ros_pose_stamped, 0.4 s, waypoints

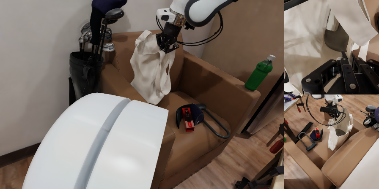R 742 36 159, 23 0 -97, -97 -9 -23, 10. Camera 279 680 482, 53 -60 -60, -70 -71 9
pose: {position: {x: 0.7415, y: 0.0363, z: 0.1592}, orientation: {x: -0.733, y: 0.670, z: -0.086, w: 0.076}}
gripper: {position: 0.0101}

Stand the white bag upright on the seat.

pose: {position: {x: 0.7518, y: 0.0440, z: 0.0804}, orientation: {x: -0.726, y: 0.676, z: -0.094, w: 0.088}}
gripper: {position: 0.0001}
